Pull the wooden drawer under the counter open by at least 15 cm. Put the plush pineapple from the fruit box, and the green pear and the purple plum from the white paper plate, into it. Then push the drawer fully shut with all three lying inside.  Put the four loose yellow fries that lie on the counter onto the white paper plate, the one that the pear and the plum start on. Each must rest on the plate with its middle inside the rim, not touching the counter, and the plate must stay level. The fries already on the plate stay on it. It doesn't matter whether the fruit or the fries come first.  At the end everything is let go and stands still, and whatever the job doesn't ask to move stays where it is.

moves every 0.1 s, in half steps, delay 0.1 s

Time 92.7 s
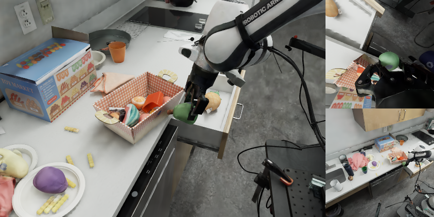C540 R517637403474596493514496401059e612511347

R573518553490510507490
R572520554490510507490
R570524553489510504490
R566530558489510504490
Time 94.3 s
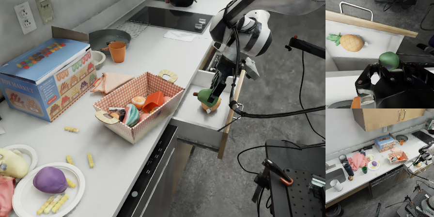C540 R541656444463592489484481403059e590524361

R461590548493516502490
R461586548495514504490
R459586547495514504490
R461584545496514505490
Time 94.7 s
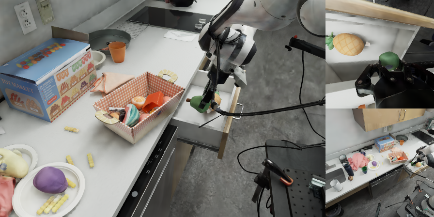C540 R534669450462592488477478405059e579534368

R463578542496512505490
R473558535498510503490
R478548529498508503490
R479540524498508503490
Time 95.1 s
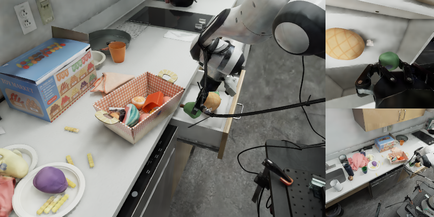C540 R529680454462592488475477406059e573544373

R481534521499508504490
R487530518499508504490
R491526516499506504490
R494522515500506503490
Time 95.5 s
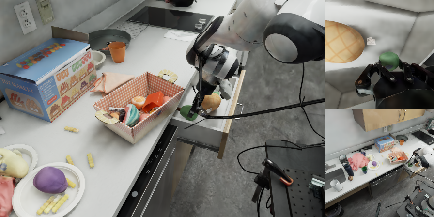C540 R526686456461591487474476406059e571550376

R494518515500506503490
R495516514500506503490
R495514514500506503490
R498514513500506503490
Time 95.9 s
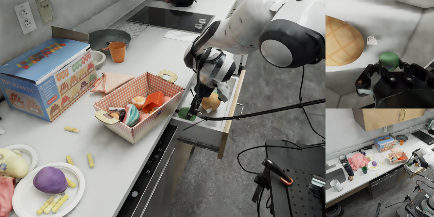C540 R524689456461591487474476406059e569553377

R500508513500508503524
R502504511500508503524
R504500511500508503524
R506496509500508503519e510494507
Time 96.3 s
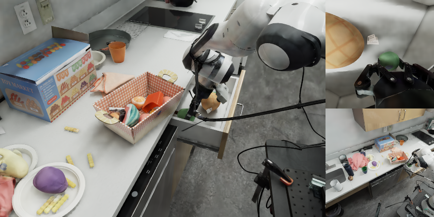C540 R523691457461591487474476406069e569554378

R506496509500506503510
R507496508500506503500
R507494508502506501500
R504494505
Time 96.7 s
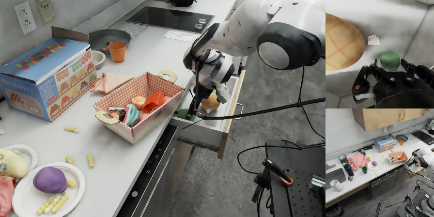C540 R524691457460591487473475407083e569555379

R500494500
R500494497
R499494494
R502494494
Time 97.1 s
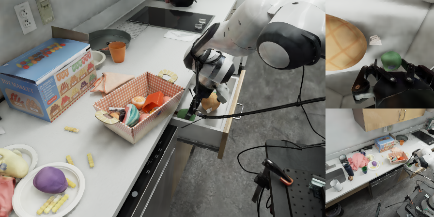C540 R524691458460591488472476407083e570554379

R504496495
R506498495
R505498496
R504500495
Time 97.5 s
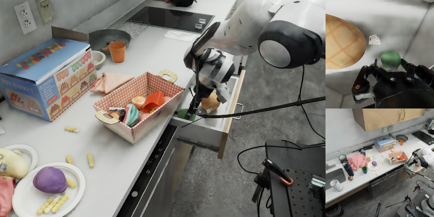C540 R524690458460591489471476407083e570554379

hold
hold
hold
hold
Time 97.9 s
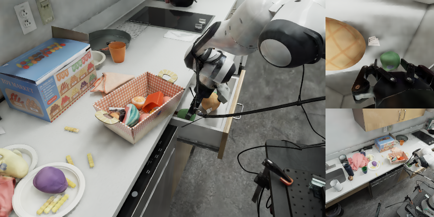C540 R524690458460591488471475407083e570553378

hold
R518462493
R535424484
R543388467
R546366449500498497500
R536360427499500494500
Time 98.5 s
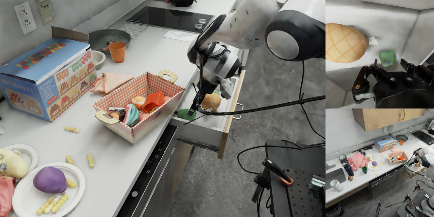C540 R527682457460591490471477407083e573546375

R528362411499504492500
R509380392500506490495
R495396378500508490495
R485420381499506492500
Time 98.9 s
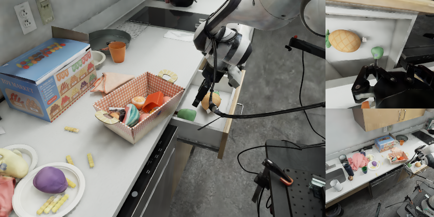C540 R529663447462592491469479407080e581531364

R482438391500506493500
R483450409500506493500
R483456419500506493500
R480460424500506493500
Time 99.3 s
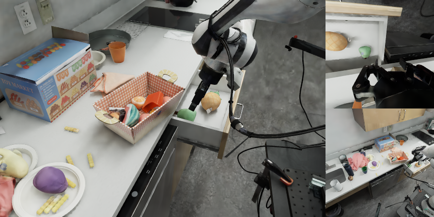C540 R524654430464593492467480408078e590521353

R477460427501506496500
R473462427501506496500e554472478
R471464425501504496500
R469464429501504496500
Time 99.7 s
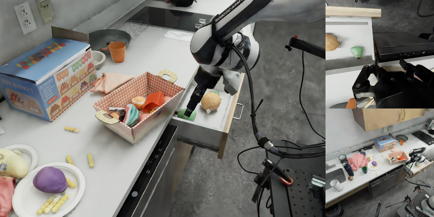C540 R519649417466594493465481408078e596517348

R467466427502506497500
R463468427502506497500
R464472428502506497500
R462474428501506496500
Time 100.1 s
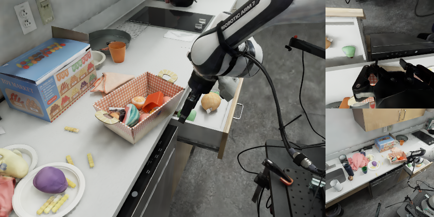C540 R513645405467594494464482409078e602514346

R460474430501506496500
R461476433501506496500
R458476433502506497500
R454478435502506497500
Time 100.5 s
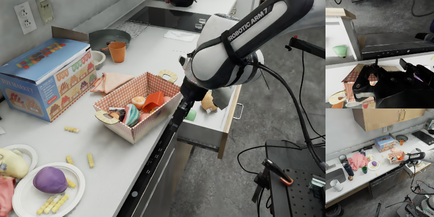C540 R506642392469595494463482409078e605512344

R454480438504506495500
R449482441504506495500
R444482445504506495500
R439482448504506495500
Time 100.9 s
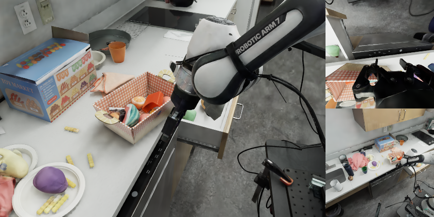C540 R500639379469595495462483409078e606512342

R431482452502506494500
R425486456503508492500
R423492462504508491500
R419498464504506488500
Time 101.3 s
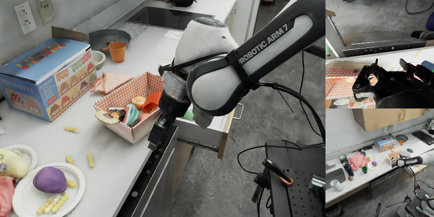C540 R491635368468595495461482410078e604512339

R414502467505506486500
R412504471505506486500
R407506474507506488500
R404508477507506488500
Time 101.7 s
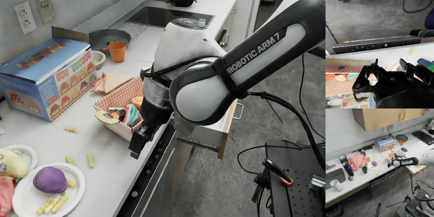C540 R480632359469595495460482410078e598514335

R402510481508506486500
R399510484508508486500
R395512486507508488500e405558473
R394514487507506488500e407562477
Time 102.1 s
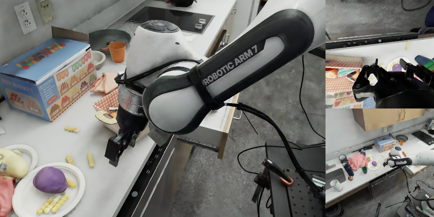C540 R468631353471596496458484411078e590519331

R392516493507506488500
R390518502507506488500
R392518506507506488500
R390522509507506488500
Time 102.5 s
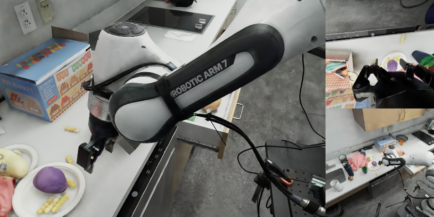C540 R454630348472596497457485411078e580525328

R388524508505508486500
R393524509505506486500
R414526510506506489500
R424526510504506491500
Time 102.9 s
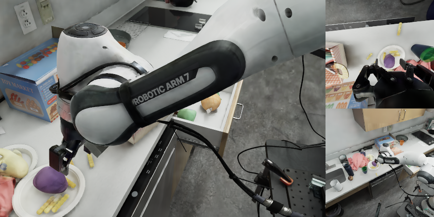C540 R441630347475597499455487411078e570534327

R436526512504506491500
R442522511503504490500
R449522511502504491500
R454522511502504491500
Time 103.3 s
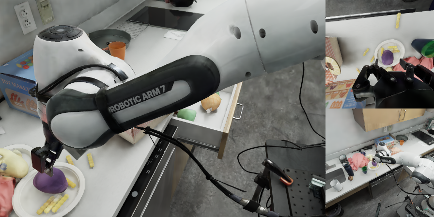C540 R433631347476597500454489412078e564541327

R463524509502504491500
R467524507502504491500
R471524505502504491500
R471522505500504493500
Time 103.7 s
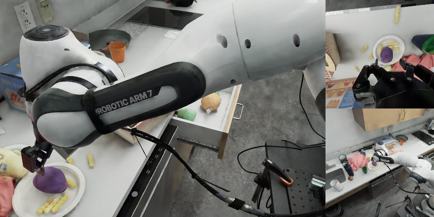C540 R428631347476597501454489412078e560546328

R474522505500504493500
R481522505500504493500
R488524506500504493500
R494524505500504493500
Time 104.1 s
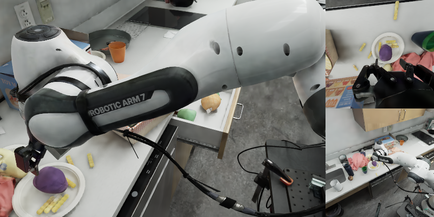C540 R425631348476597501454490412078e558550329

R498524503500502493500
R499522504500502493500
R499522504500502493500
R496516505500502493500
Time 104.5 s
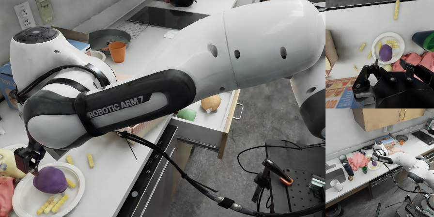C540 R425632348477597501453490412078e557551329

R493508502
R493498500
R494494498
R497492498
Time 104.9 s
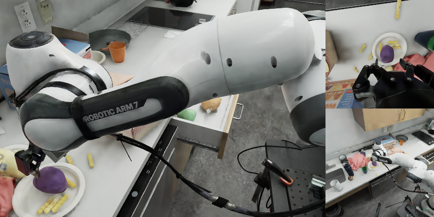C540 R425634348480598501452492412078e556554330

R501494498
hold
R504500501
R506502502
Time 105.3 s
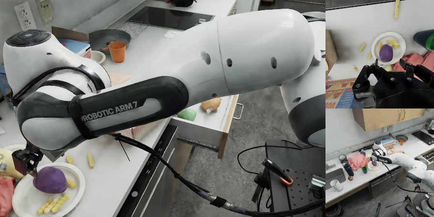C540 R424633348480598501453491412078e555555330

R504502501
R504502501
R504502501
R504502501
R504502501
R504500501
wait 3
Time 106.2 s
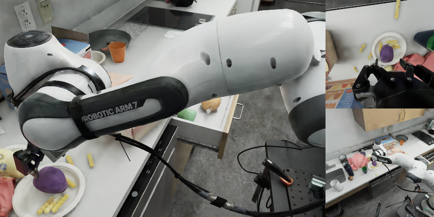C540 R424634348480598501452492412078e555555330

hold
R493526500
R484554501
R482562501
R472576501
R466580502501500506500
R462568501500500507500
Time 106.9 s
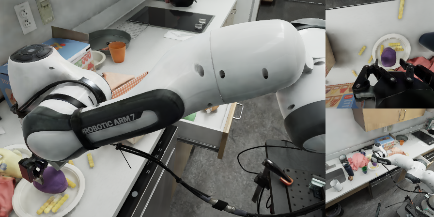C540 R425642348482598502452493412078e554558330

R462556501500500507500
R466536499497500508500
R468520499497500508500
R471506498498500506460
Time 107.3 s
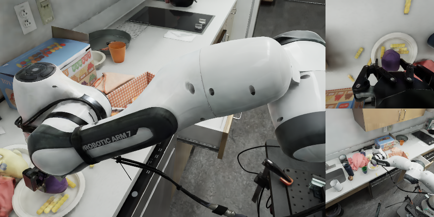C540 R424650349482598503452494412078e552562330

R474500498498500506460
R477498497498500506460
R478498499498500506460
R481498498498500503460
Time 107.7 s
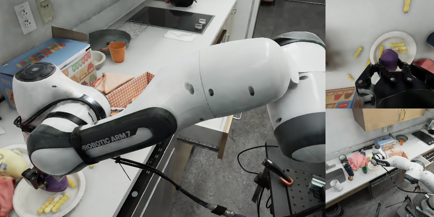C540 R423649349481598503452493412057e552563330

R483496499498500503460
R491452498498500503460
R502412497498500503460
R505418496
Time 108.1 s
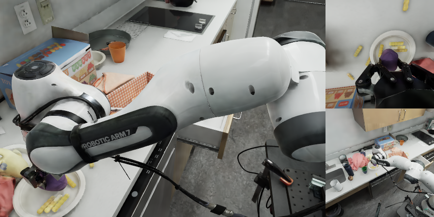C540 R422647349480598502452492412057e552562330

R510438497
R511472498
R511498498
R508508499
